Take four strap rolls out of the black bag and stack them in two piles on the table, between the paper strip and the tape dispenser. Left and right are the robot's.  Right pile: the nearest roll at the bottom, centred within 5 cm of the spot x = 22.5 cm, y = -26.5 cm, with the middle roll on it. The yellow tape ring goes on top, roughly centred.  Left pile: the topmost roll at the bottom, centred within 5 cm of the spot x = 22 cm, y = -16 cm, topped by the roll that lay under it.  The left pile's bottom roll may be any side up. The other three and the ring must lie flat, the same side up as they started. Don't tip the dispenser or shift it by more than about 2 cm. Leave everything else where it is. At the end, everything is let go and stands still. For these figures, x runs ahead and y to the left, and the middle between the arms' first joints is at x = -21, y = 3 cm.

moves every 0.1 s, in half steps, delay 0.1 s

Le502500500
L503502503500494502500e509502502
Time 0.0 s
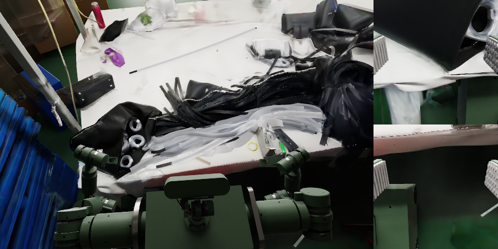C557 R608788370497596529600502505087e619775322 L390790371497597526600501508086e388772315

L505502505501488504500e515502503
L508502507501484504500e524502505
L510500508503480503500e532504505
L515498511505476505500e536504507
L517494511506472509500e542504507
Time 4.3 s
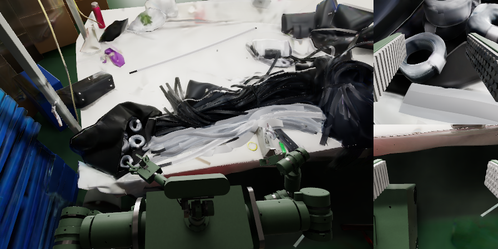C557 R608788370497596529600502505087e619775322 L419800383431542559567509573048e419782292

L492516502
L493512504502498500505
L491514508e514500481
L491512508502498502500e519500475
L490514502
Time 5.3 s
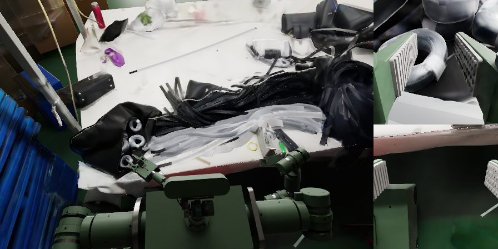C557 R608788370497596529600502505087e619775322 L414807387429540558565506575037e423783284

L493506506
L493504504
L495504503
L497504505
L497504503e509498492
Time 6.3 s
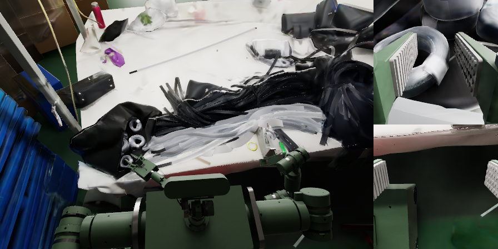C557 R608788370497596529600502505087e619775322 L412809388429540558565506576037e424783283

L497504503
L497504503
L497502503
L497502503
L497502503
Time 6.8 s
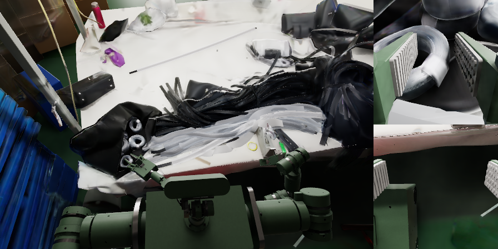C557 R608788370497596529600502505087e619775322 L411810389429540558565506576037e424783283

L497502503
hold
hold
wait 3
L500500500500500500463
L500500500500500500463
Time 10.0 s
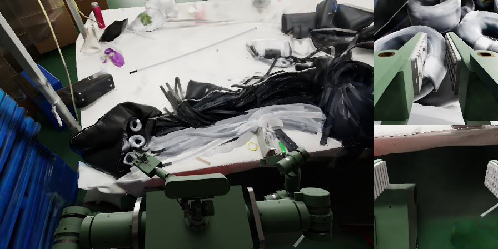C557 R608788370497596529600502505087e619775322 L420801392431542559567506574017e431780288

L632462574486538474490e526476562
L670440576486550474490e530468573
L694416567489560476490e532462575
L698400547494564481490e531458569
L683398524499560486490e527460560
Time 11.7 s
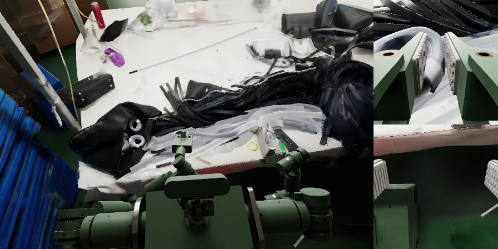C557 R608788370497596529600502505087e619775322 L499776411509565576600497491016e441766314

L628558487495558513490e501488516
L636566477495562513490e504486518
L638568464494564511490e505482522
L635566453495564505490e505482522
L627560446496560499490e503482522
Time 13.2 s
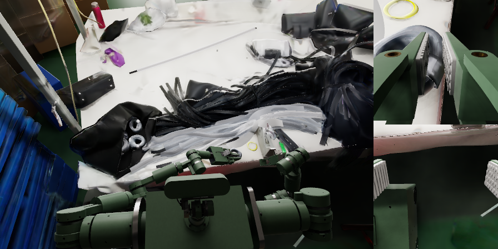C557 R608788370497596529600502505087e619775322 L574806388579558521528498404013e443756326

hold
hold
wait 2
L498504500
L498508500498500502490
L498510498
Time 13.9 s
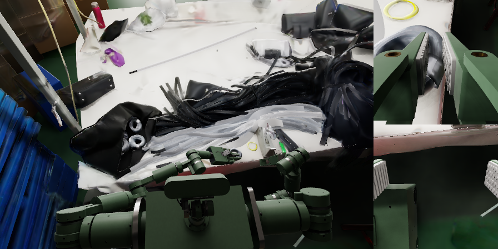C557 R608788370497596529600502505087e619775322 L574806388579558521528498404013e443755326

L498506500e513506483
L498508500e516508480
L502508498
L500508498498500502490
L500506498
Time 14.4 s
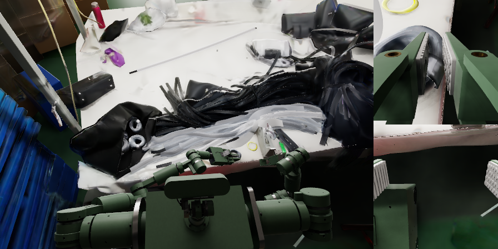C557 R608788370497596529600502505087e619775322 L573809388578559521528497404013e445756324

L500504500
L498506500
hold
L500504500
L500504500e506504490
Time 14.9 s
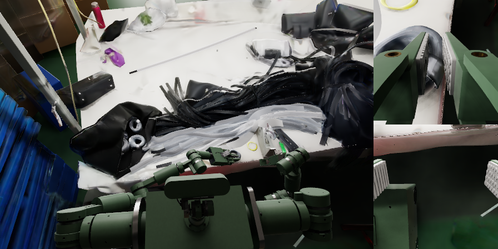C557 R608788370497596529600502505087e619775322 L573810388578559521528497404013e445756324

L500504500e506504490
L502504498
L500506498
L500506500
L500506500
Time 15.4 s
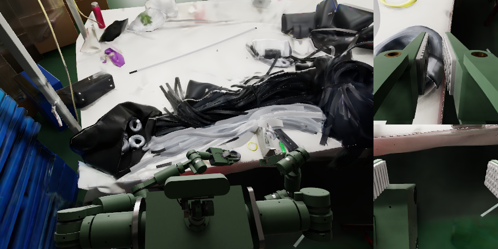C557 R608788370497596529600502505087e619775322 L573811388578559521528497404013e446756323

L500504500
hold
hold
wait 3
L500502500500498500531
L500502500500498500531
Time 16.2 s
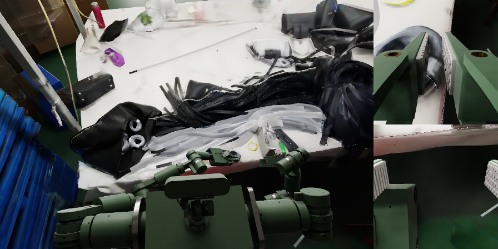C557 R608788370497596529600502505087e619775322 L573812388578559521528497404014e446756323

L500500498500500500527
L500500500500500500509
hold
hold
hold
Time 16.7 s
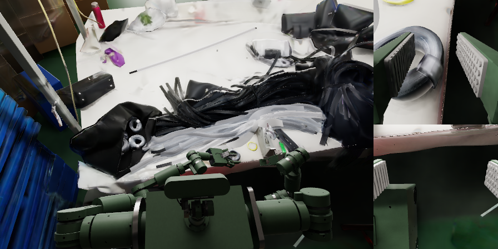C557 R608788370497596529600502505087e619775322 L573812388578559521528497404041e446756322

L500488500
L500476500
L498472498
L494472499
L491474498
L491476498
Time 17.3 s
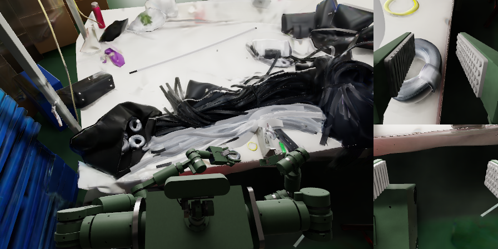C557 R608788370497596529600502505087e619775322 L572806387578559521528497404041e445757322

L494488499
hold
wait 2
L498500500e500498502
L492498502495498503500e499494506
L484494503489494506500e501488514
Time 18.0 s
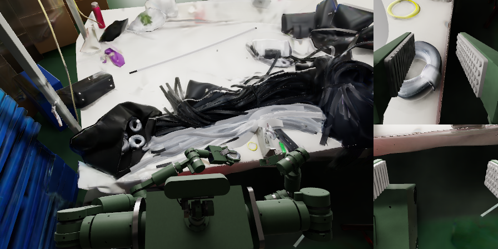C557 R608788370497596529600502505087e619775322 L571803387577560521529497404041e444757323

L479488507488492509500e498484519
L469484509486488513500e499480523
L459480511485484516500e497476525
L450478513483480518500e496472528
L440474515481476518500e497468531
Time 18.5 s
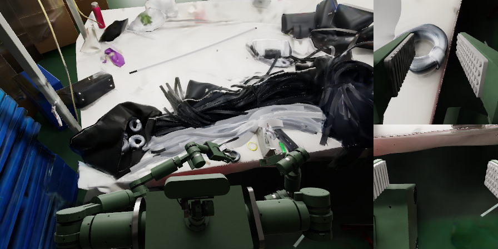C557 R608788370497596529600502505087e619775322 L562800389567572520541487410041e443752328

L434468518482472520500e497464531
L425462520484468522500e499460533
L419454522488464521500e497460531
L412452521491460522500e496458529
L409448522494458522500e498456529
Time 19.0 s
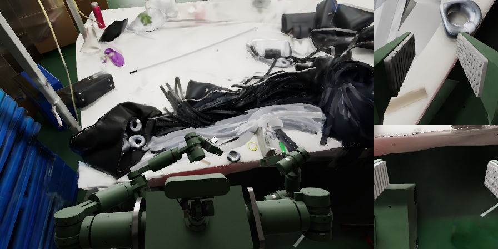C557 R608788370497596529600502505087e619775322 L541791393544587525570485430041e442743336

L408442520496456519500e497456525
L408440518500456518500e499456523
L412438517503458516500e498458521
L417438514505460513500e498462519
L424442510507462513500e499464515
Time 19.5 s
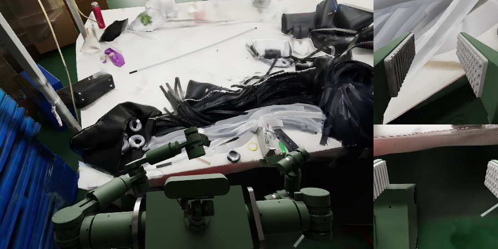C557 R608788370497596529600502505087e619775322 L516776397515592535594498465041e442732342

L436448508508468509500e501468512
L450456505508474507500e498476509
L462468504505482505500e501480506
L480480502503490503500e501488504
L492492502e500494502
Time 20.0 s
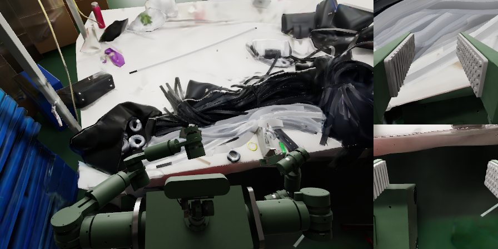C557 R608788370497596529600502505087e619775322 L502765399499591542599506489041e442725345

hold
hold
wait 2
L493506508500494500500e498504500
L471522527502478500500e499512496
L439546550506456501500e499522494
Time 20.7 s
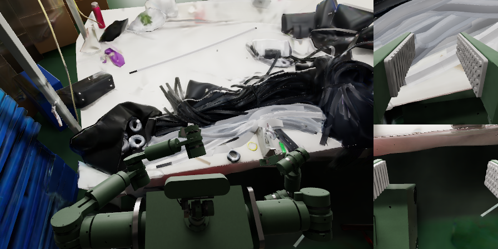C557 R608788370497596529600502505087e619775322 L500766401496590542600507495041e442725345

L408568565510440506500e500528490
L381580566512430510500e501534485
L359588557519426514500e501538484
L345588542523428520500e500542482
L342582526526434525500e502540479
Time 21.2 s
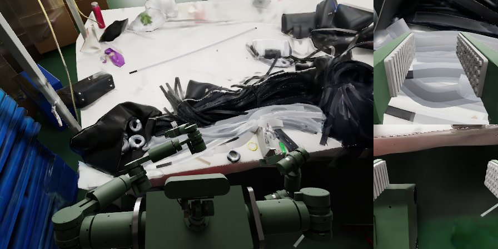C557 R608788370497596529600502505087e619775322 L469785417462582542583510555041e442734342

L353570509528446527500e500540480
L369556500528458527500e498538480
L394544492524470526500e500530482
L424530490517480521500e503520485
L458516493508490510500e502512491
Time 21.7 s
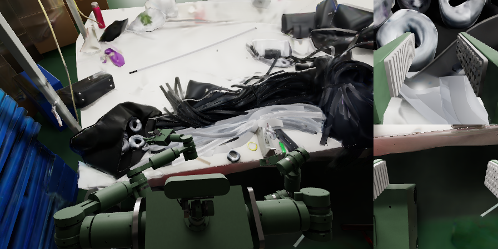C557 R608788370497596529600502505087e619775322 L435800419428558537550507586041e442742337

L487506497e499506496
hold
hold
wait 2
L496506501506500499500
L491512504509500496500
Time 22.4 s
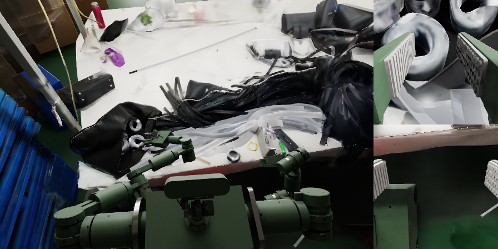C557 R608788370497596529600502505087e619775322 L431801418425555537548505588041e441744336

L490514502507500496500
L492510502
L492510502503500497500
L493508504e495520487
L492508502e499516488
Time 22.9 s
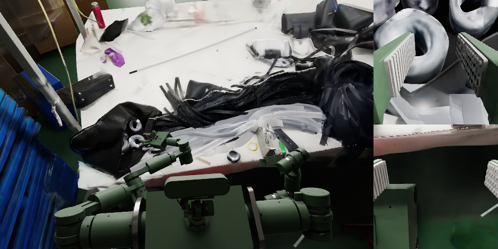C557 R608788370497596529600502505087e619775322 L429804419427555540548499588041e437749334

L496510499
L495506503
L495506503502500500500
L495504503
L494506501
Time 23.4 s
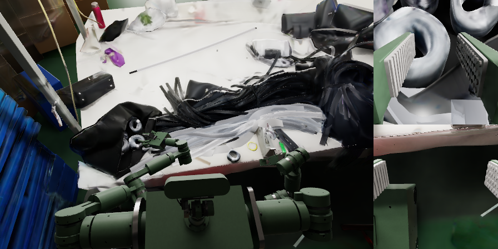C557 R608788370497596529600502505087e619775322 L427806420427555541548498588041e437751333

L496504501
L498502500
L498504502
L497504503
L496502501
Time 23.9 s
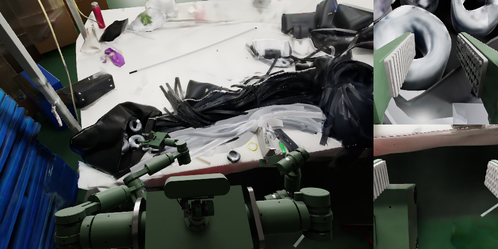C557 R608788370497596529600502505087e619775322 L427807420427555541548498588041e437751333

L496502501
L497504503
L498504502
L498502500
L496502501
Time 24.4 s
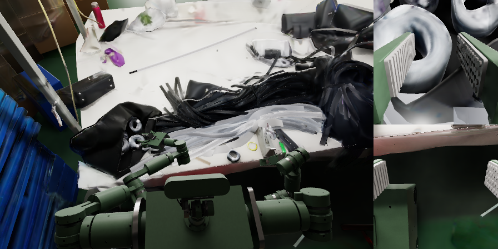C557 R608788370497596529600502505087e619775322 L426807421427555541548498588041e436752333

L497504503
L498504500
hold
hold
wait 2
L500500500500500500460
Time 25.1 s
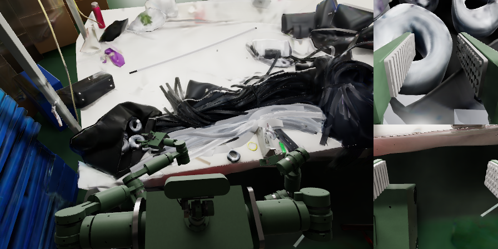C557 R608788370497596529600502505087e619775322 L425808421427555541548498588041e436752333

L500500500500500500460
L500500500500500500470
L500500500500500500478
L500500500500500500478
L500500500500500500478
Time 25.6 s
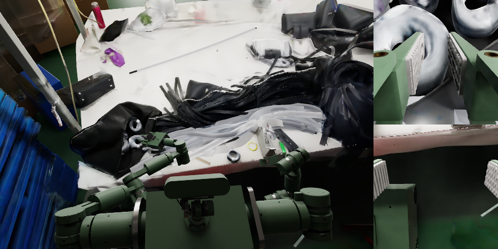C557 R608788370497596529600502505087e619775322 L425808421427555541548498588022e436751333

L505492503
L510484506
L510480508
L508480509
L505478505
L502476502
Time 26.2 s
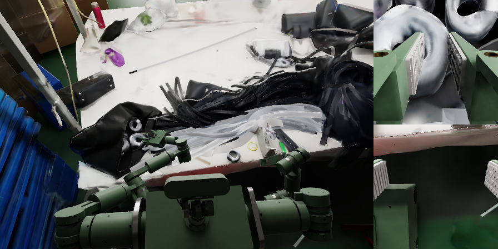C557 R608788370497596529600502505087e619775322 L427804422427555541548498588022e438749335

L500478500
L500478500
L500486502
L500496502
hold
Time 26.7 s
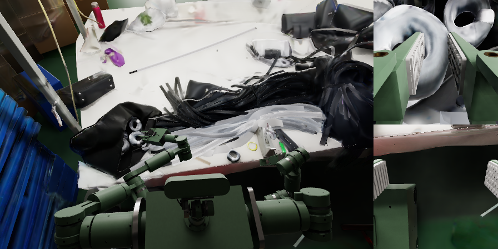C557 R608788370497596529600502505087e619775322 L427799423427555541548498588022e437749335

hold
L500500500500500500480
L500500500500500500480
L502496502498502500480e498500500
L510490506496506499490e497496505
L521482512491510498490e498490509
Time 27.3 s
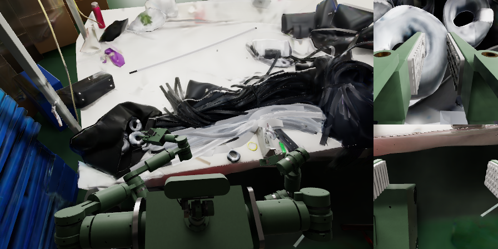C557 R608788370497596529600502505087e619775322 L428799423428556541549499587021e437748336

L530472518487516497490e499482513
L543462521483522496490e498478517
L552454524481528496490e496472519
L562444523481534498490e494470522
L568438522479540498490e494466522
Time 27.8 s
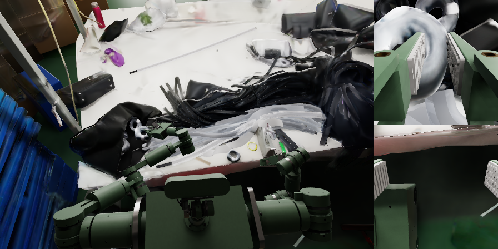C557 R608788370497596529600502505087e619775322 L439790428439565545566510574020e437742340

L576432520478546501490e497462523
L583428513480550502490e497458523
L587424506480554504490e494458522
L588424499481558508490e496456521
L586424492484560510490e496456519
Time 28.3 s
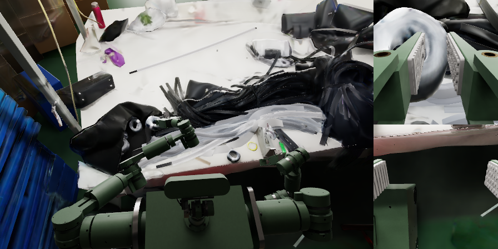C557 R608788370497596529600502505087e619775322 L461772431461574555592525532020e436732345

L582426482486560511490e496458517
L577430477491556514490e497460515
L570438475493554516490e501462512
L561446470493550516490e498466511
L549456471495542513490e498468509
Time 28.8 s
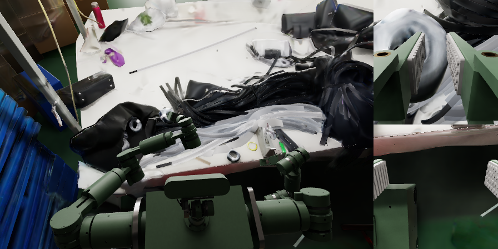C557 R608788370497596529600502505087e619775322 L482754425483577561590538477021e435722349

L540464475496534511490e499474506
L526474480498526509490e499482504
L516484488499514506490e500490502
L505494497e502496500
hold
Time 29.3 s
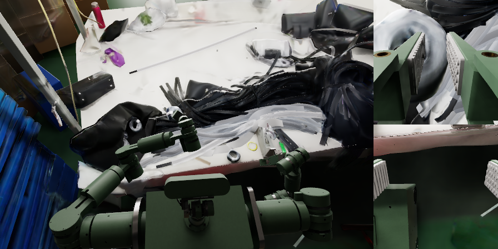C557 R608788370497596529600502505087e619775322 L490747419491578562578544456021e435717350

hold
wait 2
L508510498498504498490e498506500
L532534495493514497490e500514498
L561564489485526497490e505526493
L588590479478538494490e508536488
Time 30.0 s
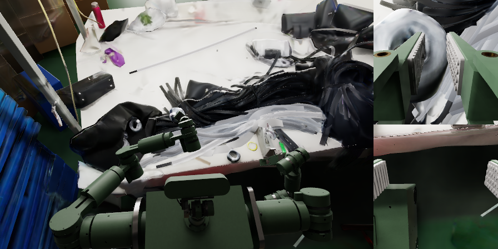C557 R608788370497596529600502505087e619775322 L495752419497581559575541448021e435719350

L610606468477546487490e507544486
L627614454476550483490e508552482
L636614440477552478490e513554477
L645604430480552472490e513558473
L640590427485548466490e512556469
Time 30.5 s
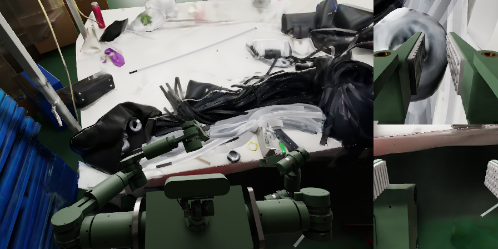C557 R608788370497596529600502505087e619775322 L529780407533588535546517413021e438731345

L633572426488542462490e511556467
L619558434492532463490e511550467
L603542445496524464490e511544467
L583530456499518467490e512538469
L565522468498510474490e511530473
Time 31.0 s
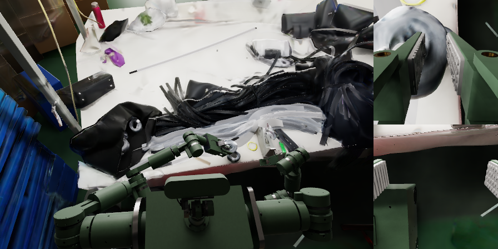C557 R608788370497596529600502505087e619775322 L562796391569571513517501401020e441744337

L544516478500506482490e508520480
L524508489500502490490e504512489
L507504496e501506496
hold
hold
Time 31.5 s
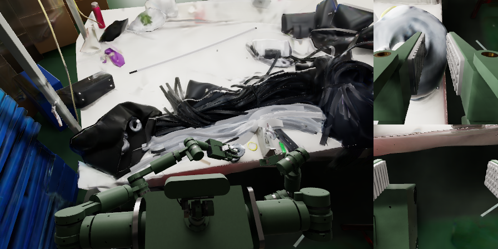C557 R608788370497596529600502505087e619775322 L570798387578562510513500401020e442748333

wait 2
L500504500
L500508498
L498510498500502502490
L498510498
L498506500
L498506500
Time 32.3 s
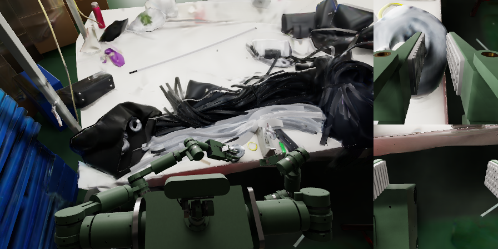C557 R608788370497596529600502505087e619775322 L569800387577563509512500401020e442748333

L500506500
L500506500e506506490
L500506500e506506490
L502504498
L500504500
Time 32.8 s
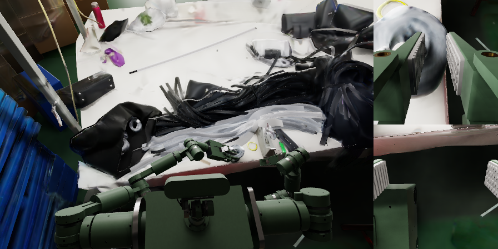C557 R608788370497596529600502505087e619775322 L569802387577563509512500401020e443749332

L500506500
L500506500
L500504500
L500504500
L500506498
